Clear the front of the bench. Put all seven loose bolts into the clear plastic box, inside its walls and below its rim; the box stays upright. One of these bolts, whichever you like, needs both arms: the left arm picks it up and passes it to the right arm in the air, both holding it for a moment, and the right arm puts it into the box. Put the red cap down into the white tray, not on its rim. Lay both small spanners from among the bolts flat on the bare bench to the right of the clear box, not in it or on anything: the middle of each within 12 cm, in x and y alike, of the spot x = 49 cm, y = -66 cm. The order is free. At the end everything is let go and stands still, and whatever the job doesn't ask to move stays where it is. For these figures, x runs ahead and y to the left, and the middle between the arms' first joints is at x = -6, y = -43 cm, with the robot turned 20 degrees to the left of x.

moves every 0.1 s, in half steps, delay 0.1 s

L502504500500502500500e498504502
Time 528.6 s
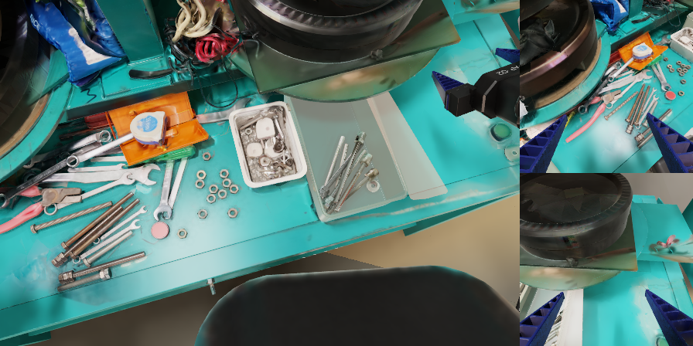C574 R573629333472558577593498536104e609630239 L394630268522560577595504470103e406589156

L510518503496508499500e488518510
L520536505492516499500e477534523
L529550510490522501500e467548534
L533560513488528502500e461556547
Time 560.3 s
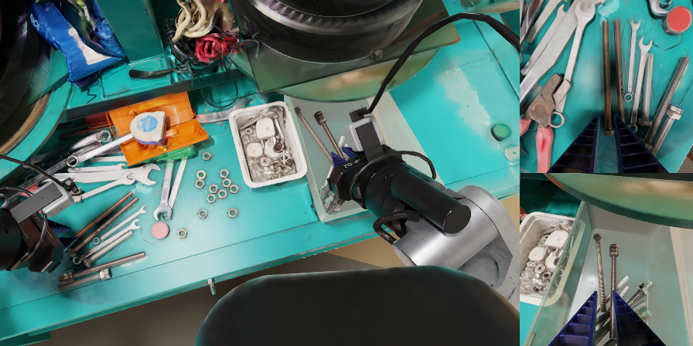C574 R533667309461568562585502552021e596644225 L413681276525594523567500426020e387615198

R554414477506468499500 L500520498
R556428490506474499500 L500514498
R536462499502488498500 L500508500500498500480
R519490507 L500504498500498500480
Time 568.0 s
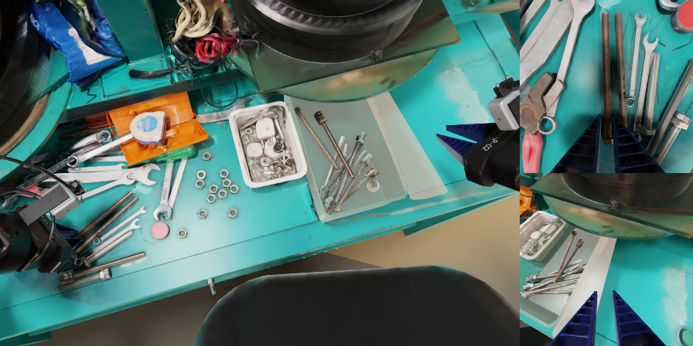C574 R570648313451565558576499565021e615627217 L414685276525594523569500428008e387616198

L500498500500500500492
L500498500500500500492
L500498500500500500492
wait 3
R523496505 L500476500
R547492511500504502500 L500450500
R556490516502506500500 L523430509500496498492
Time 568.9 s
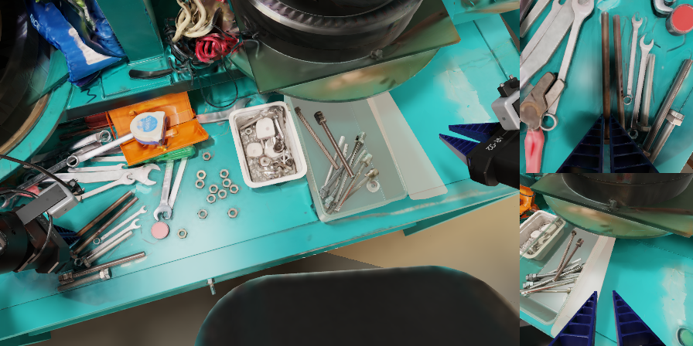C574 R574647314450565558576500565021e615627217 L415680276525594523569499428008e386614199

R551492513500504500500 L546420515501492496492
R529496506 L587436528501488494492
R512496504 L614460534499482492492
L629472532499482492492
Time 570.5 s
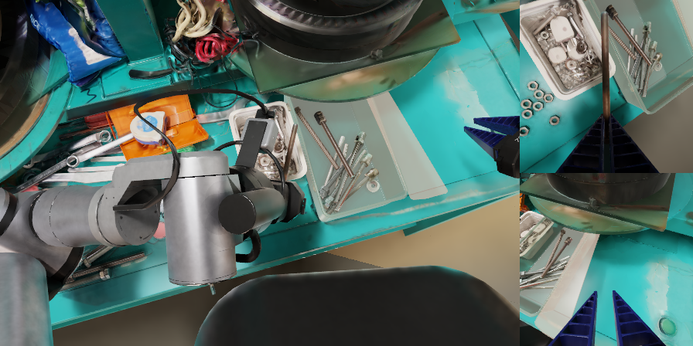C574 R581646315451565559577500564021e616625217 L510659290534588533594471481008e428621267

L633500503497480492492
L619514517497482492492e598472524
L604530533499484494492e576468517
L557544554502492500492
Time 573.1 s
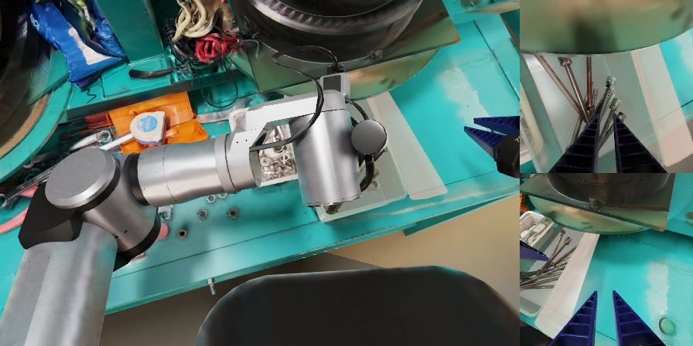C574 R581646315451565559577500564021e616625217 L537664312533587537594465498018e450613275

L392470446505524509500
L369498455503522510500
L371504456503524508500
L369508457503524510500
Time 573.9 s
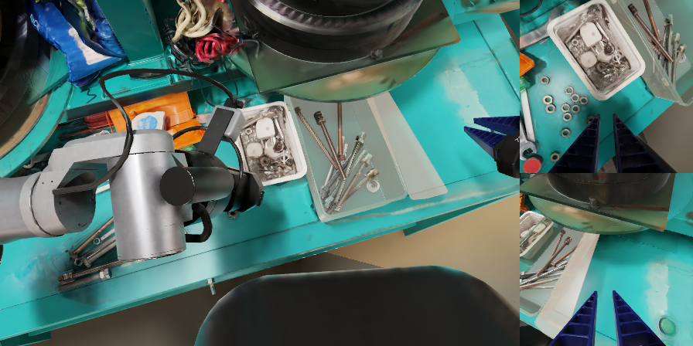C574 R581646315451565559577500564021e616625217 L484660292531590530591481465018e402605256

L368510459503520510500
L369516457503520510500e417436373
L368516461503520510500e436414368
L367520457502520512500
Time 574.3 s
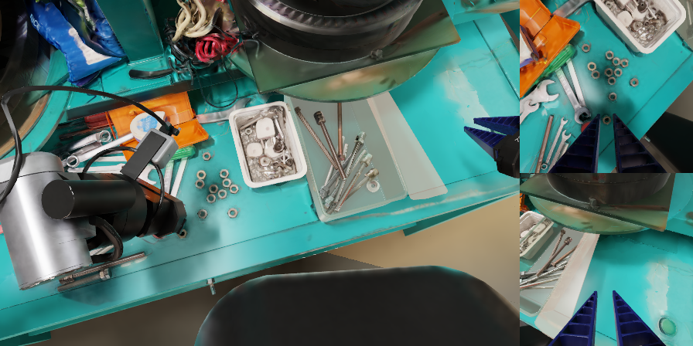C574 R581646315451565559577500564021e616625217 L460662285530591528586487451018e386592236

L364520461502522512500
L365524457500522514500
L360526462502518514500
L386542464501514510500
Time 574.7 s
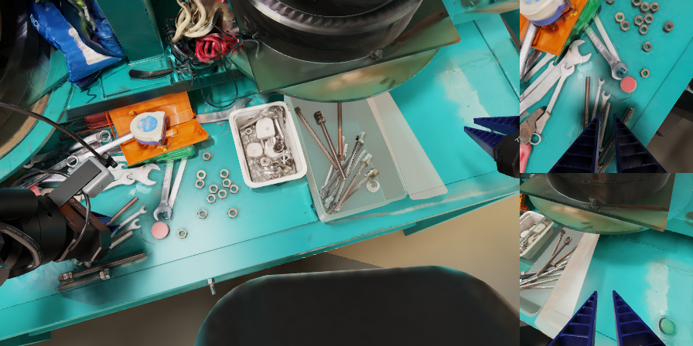C574 R581646315451565559577500564021e616625217 L431666277527593526574497433018e384565217

L405554470501508510500
L450554481499504504500
L479552491
L498530498
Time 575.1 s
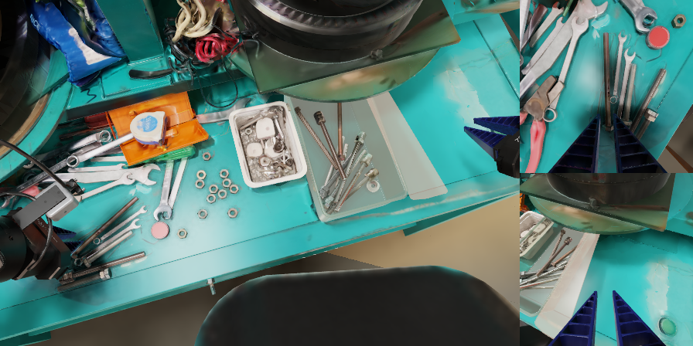C574 R581646315451565559577500564021e616625217 L419676273524594525572501430018e386559216

L499510496
hold
hold
L496512497
L496522497
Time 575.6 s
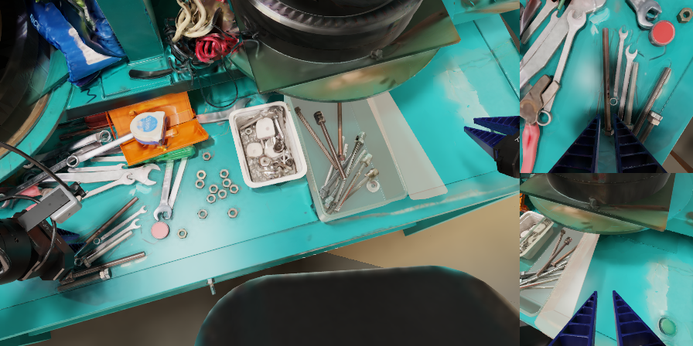C574 R581646315451565559577500564021e616625217 L419679273524594525572500430018e384563216

L499526496
L498526498
L498520498
L500514498
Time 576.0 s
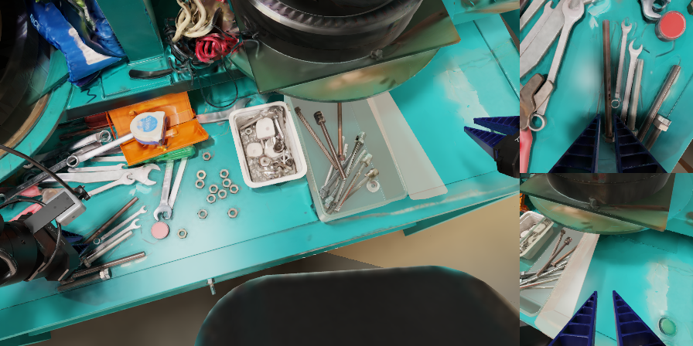C574 R581646315451565559577500564021e616625217 L418683273524594525572500430018e383568216

L498508498498500502481
L499504496498500500481
L500500500500500500492
L500500500500500500492
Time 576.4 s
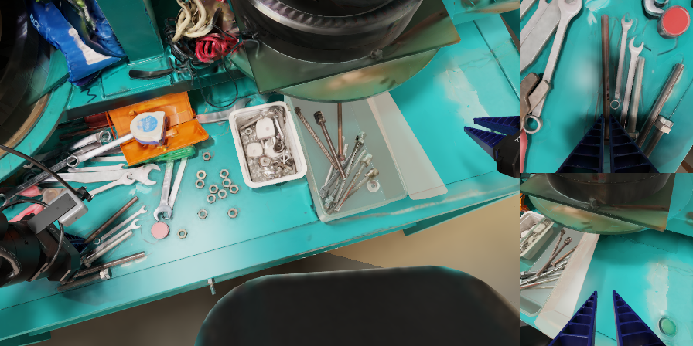C574 R581646315451565559577500564021e616625217 L418685273524594524572500430008e383570216

L500500500500500500492
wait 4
L500472500
L500446500
L527426512502496500492
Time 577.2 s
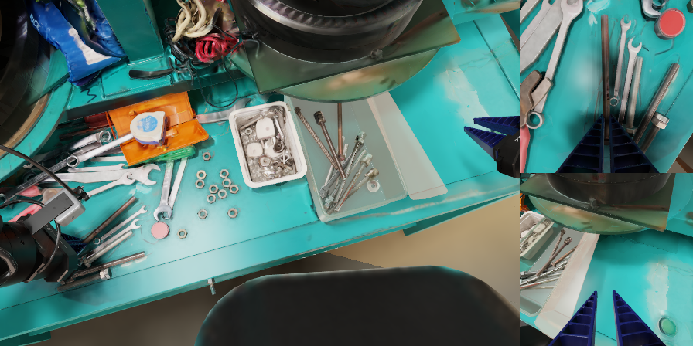C574 R581646315451565559577500564021e616625217 L418679273524594524572499431008e384566216

L554420520500492498492
L594438534501488496492
L619458543499480494492
L639464546501480492492
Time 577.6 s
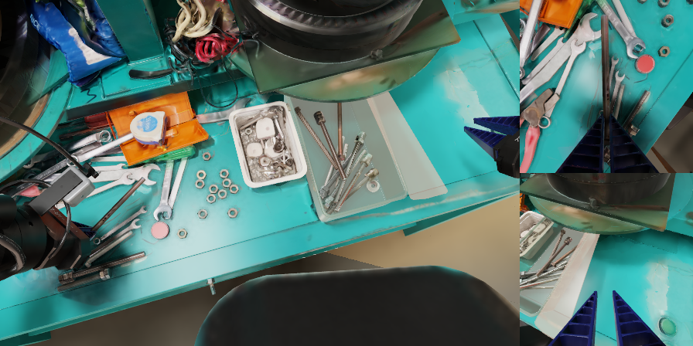C574 R581646315451565559577500564021e616625217 L434668278523594525581496441008e385570221

L636464550503482492492
L639466544501482492492
L638472536501480492492e573624640
L639478528501482492492e598592637
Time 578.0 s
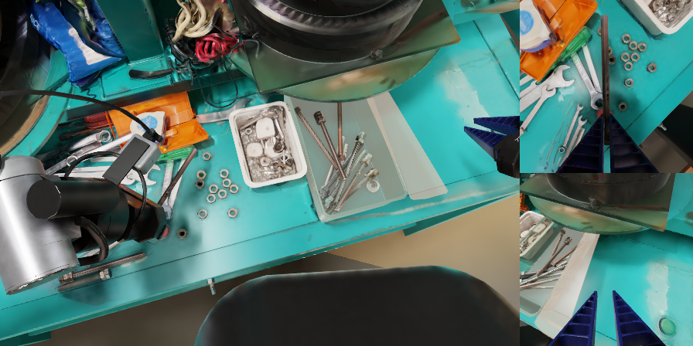C574 R581646315451565559577500564021e616625217 L458663285523593528588492454008e387598237

L638482522499482494492
L637486517499480496492
L637490513501480494492
L636494507499482494492e630490583
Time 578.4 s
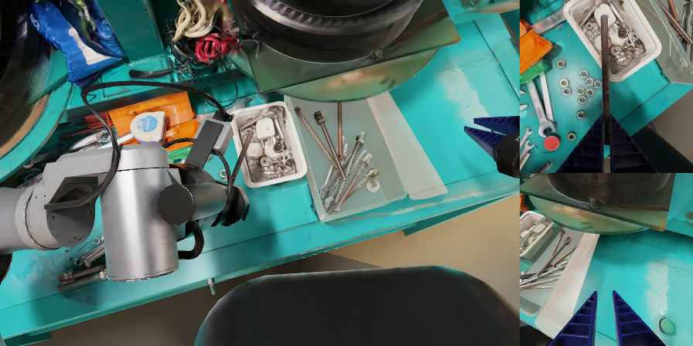C574 R581646315451565559577500564021e616625217 L487659290523592531594487469008e411611263

L637498505499482496492e632474569
L634496509500480498492
L634498507499478496492
L632502511499478496492
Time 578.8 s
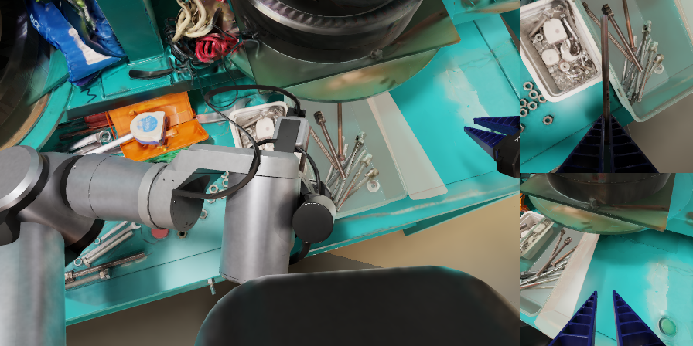C574 R581646315451565559577500564021e616625217 L520659291522591534597482486008e441609275

L629508514499478496492e624466507
L573534539498484498492e562470505
L517558563500494500492
L484558570
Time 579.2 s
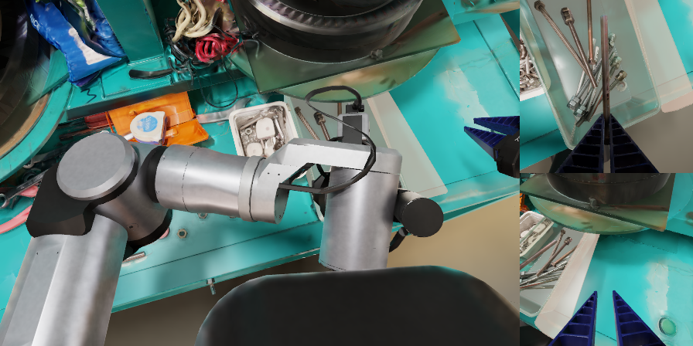C574 R581646315451565559577500564021e616625217 L537665298522591535598478496008e458607277

L481544562
L481536564
L483534564e493494503
L484528556e497492504
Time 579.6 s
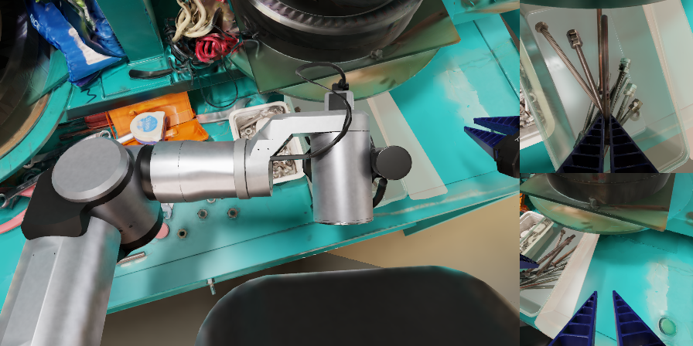C574 R581646315451565559577500564021e616625217 L535672309522591535598478496008e456609277

L485522550
L492512525500498502514
L497506506500498502511
L500500498500500500508
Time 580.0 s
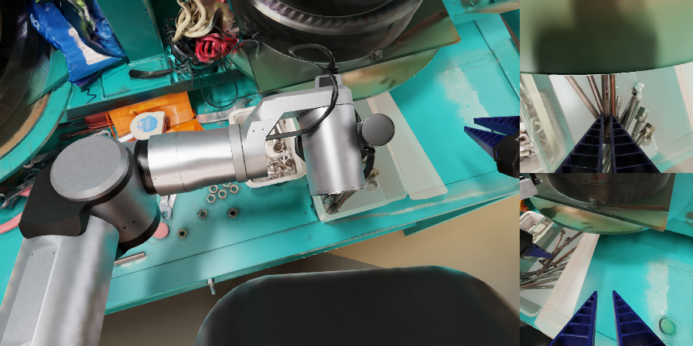C574 R581646315451565559577500564021e616625217 L532676316520591535598479497014e455608277

hold
hold
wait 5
L503478492
L504454484
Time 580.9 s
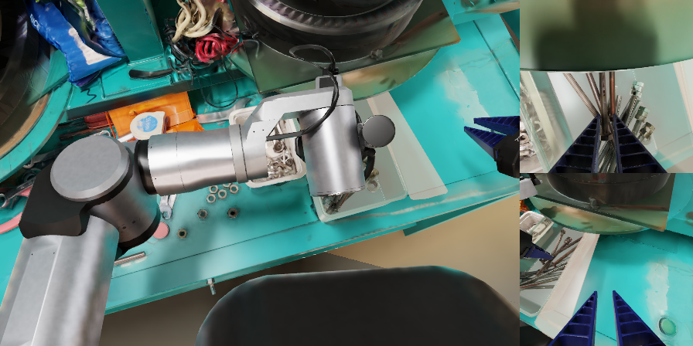C574 R581646315451565559577500564021e616625217 L532674316520591535598479498018e455606277

L505422462
L502406442
L458434442502516502500
L408468449503528505500
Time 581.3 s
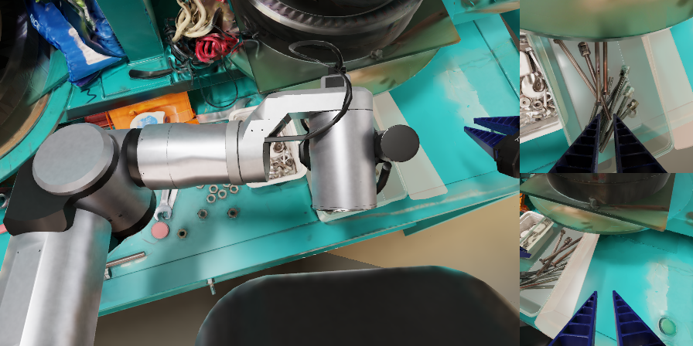C574 R581646315451565559577500564021e616625217 L531661307521591535598480496018e451602278

L379496457503530507500
L383504455503530507500
L379510459501528506500
L381508459501528506500
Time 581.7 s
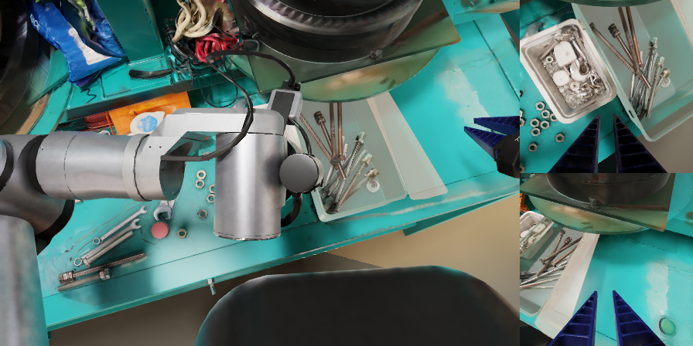C574 R581646315451565559577500564021e616625217 L507659299523592533596485476018e427600275

L379508459503526507500
L381508459501526504500
L381510457501524506500
L381510459501524506500e397470388
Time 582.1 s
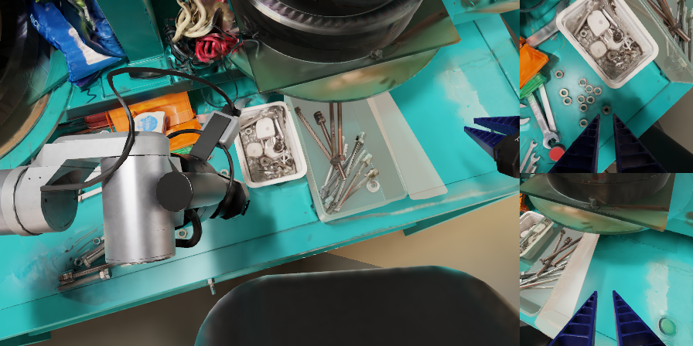C574 R581646315451565559577500564021e616625217 L481660291525592530590489457018e402596260

L381514453501526506500e409456374
L379516455501524506500
L382518451501528506500
L380518451503528507500
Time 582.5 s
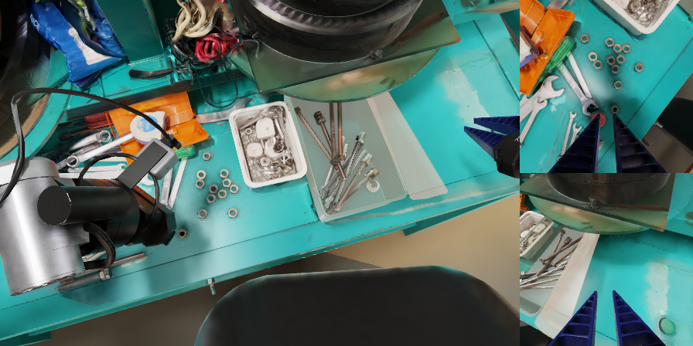C574 R581646315451565559577500564021e616625217 L457663283527593526579494439018e385584235

L380522447501526508500
L381524443501524508500
L405538458499516506500
L428554470499510506500
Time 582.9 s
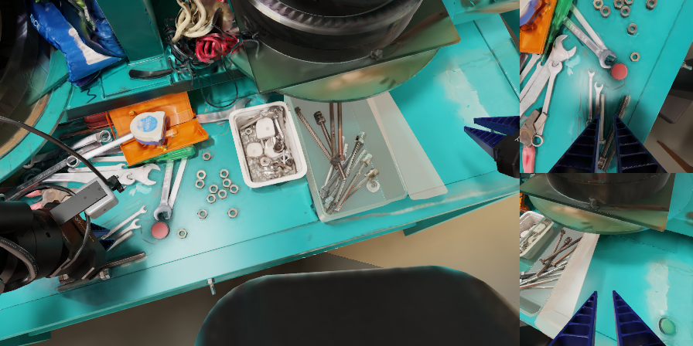C574 R581646315451565559577500564021e616625217 L434667272528593523565499424018e384563215

L464554483
L483548490
L498526498
L498510498
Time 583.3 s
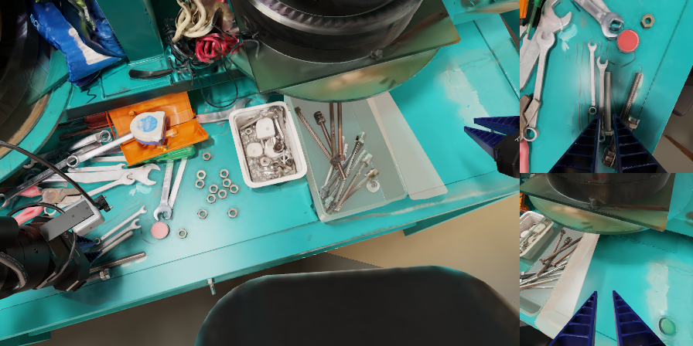C574 R581646315451565559577500564021e616625217 L427677269527594521562500422018e384565215

hold
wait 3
L500512500500504500500
L498522498500508500500
L498526498
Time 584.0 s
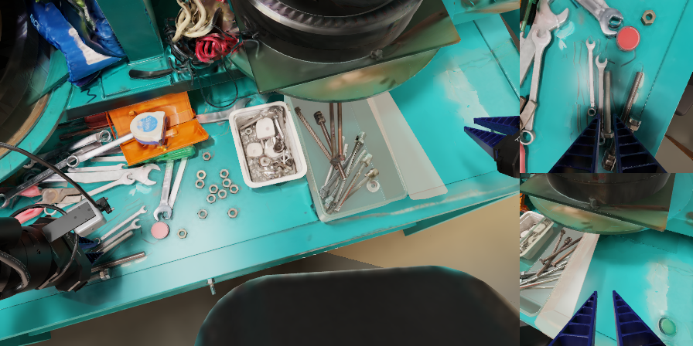C574 R581646315451565559577500564021e616625217 L427679269527594521560500420018e383566215

L498524500
L500518498
L500512498
L500506500500500500481
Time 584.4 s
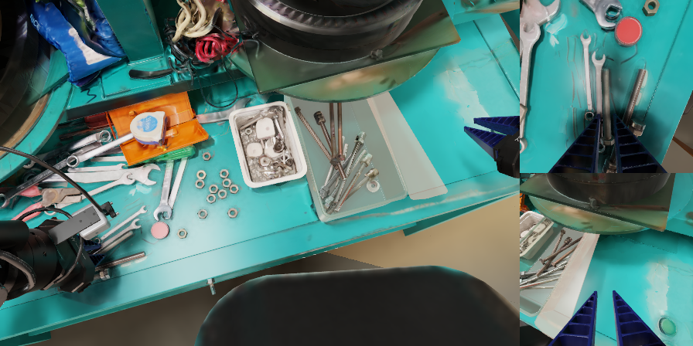C574 R581646315451565559577500564021e616625217 L427683269527594521559500419018e382570217

L500502500500500500481
L498500500500500500492
L500500500500500500492
L500500500500500500492
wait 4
L500474500
L500448500
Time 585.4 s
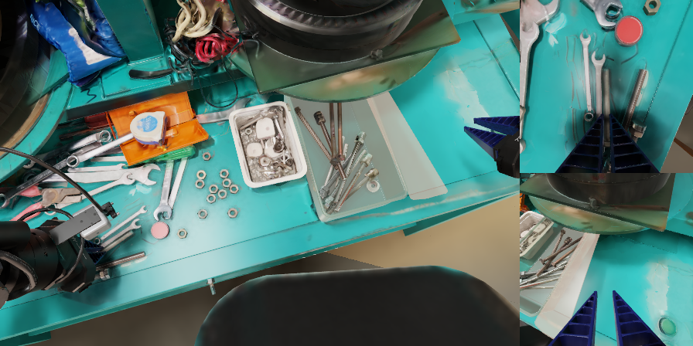C574 R581646315451565559577500564021e616625217 L427683269527594520559500420009e383570217

L526426518500496498491
L550418529498494498492
L588432549501490496491
L614454563499486494491
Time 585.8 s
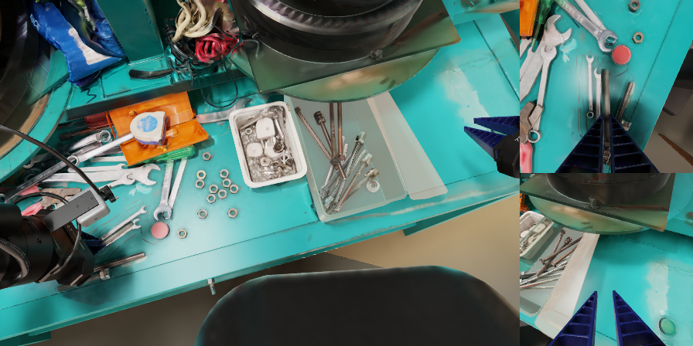C574 R581646315451565559577500564021e616625217 L433670272527594520564498423009e384566217

L630464563499486492492
L628464567499484492492
L629470559499486492492
L632474555499486494492e571596629
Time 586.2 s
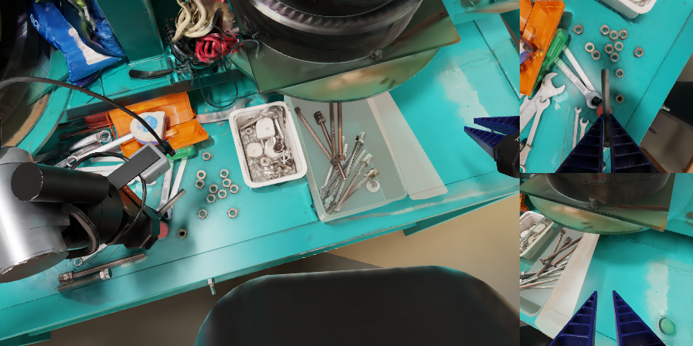C574 R581646315451565559577500564021e616625217 L459663284529593520573492432009e386587237

L633480545497484493491e592582624
L636482541499484494491
L634488535499486496491
L637492531497486493491
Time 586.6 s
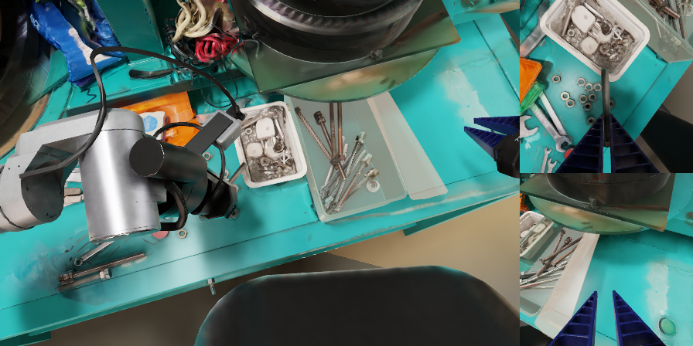C574 R581646315451565559577500564021e616625217 L486660292530593522580487442009e405602261

L635494531497484493491
L633496529497484495491
L633494529497484495491
L633496531495482495491e632508527
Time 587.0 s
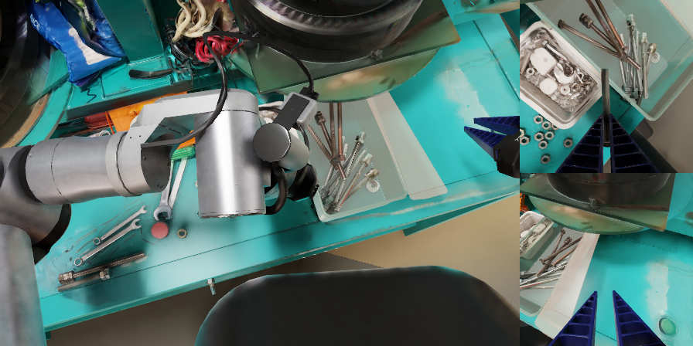C574 R581646315451565559577500564021e616625217 L514659298532592522586482452009e430606274

L615514526497482495491e614514510
L598530522497484495491
L565554515498492498491
L541566512
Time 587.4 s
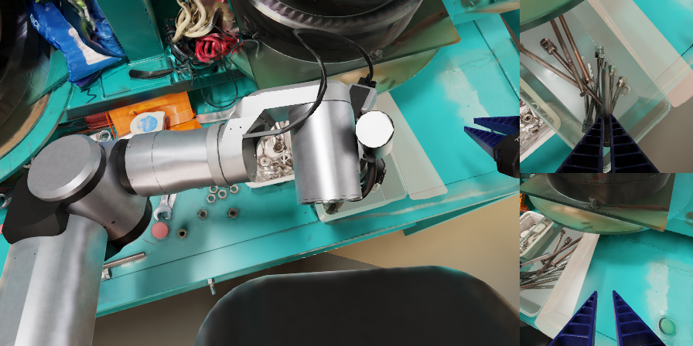C574 R581646315451565559577500564021e616625217 L537663303533591524590478462009e452608277

L517566506
L510552503
L504528503498500500514
L502508498498500500511e500494502
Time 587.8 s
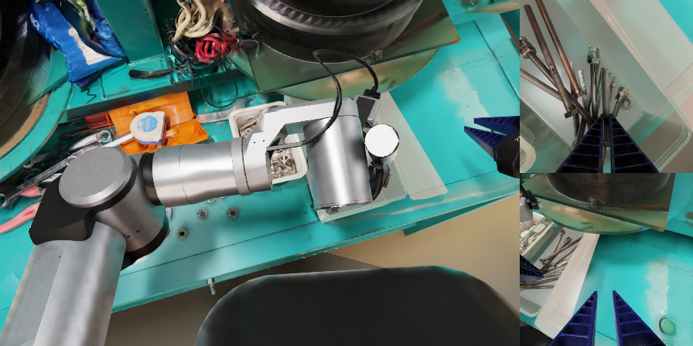C574 R581646315451565559577500564021e616625217 L541675304533592524590478462011e456613275

L502500498500500500508e497490504
hold
hold
hold
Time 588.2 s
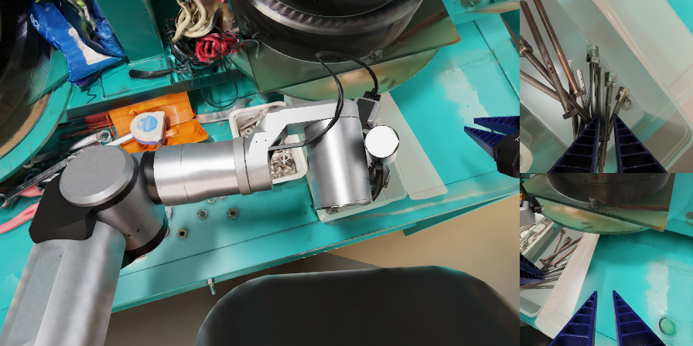C574 R581646315451565559577500564021e616625217 L541676304532592523590478462019e456611275

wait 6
L499474496
L499448492
L477418493502506500500
L448404495502510500500
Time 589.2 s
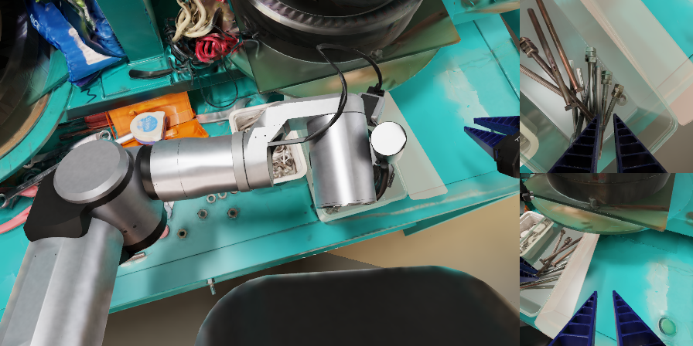C574 R581646315451565559577500564021e616625217 L540668303532592523590478462019e454609276

L409438487504518501500
L383480473506528503500
L366508465505530507500
L370508463505530505500
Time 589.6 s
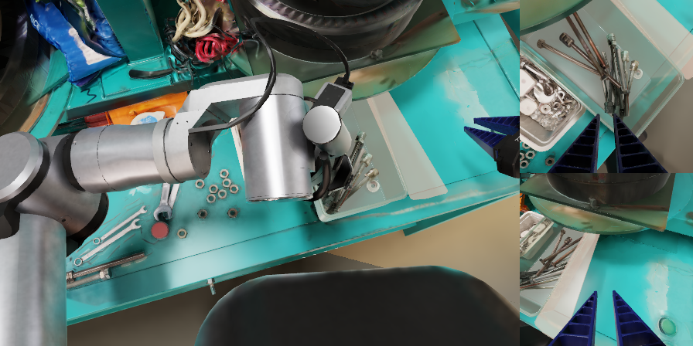C574 R581646315451565559577500564021e616625217 L516658299534592521582482446019e432604274

L370510463504530503500
L370508465504528503500
L370510463503528505500
L372510460505528505500e392490406
